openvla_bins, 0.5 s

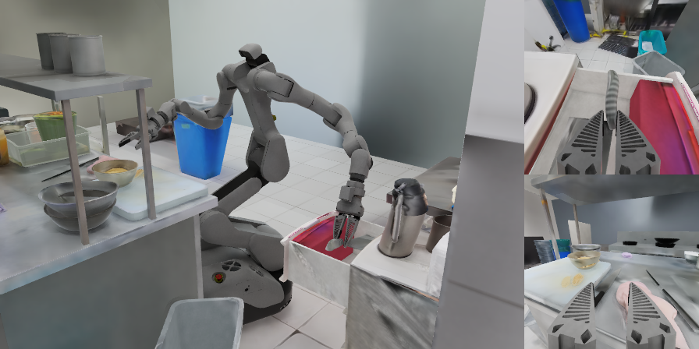R -587 -128 2038, -38 56 -74, -92 -15 36, 79. L 296 256 1732, -28 94 -20, -85 -14 51, 29. Base. Camera 683, 0 -94 -34

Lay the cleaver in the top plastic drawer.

90 125 150 132 140 128 170 136 170 133 132 130 121 0 128 128 128
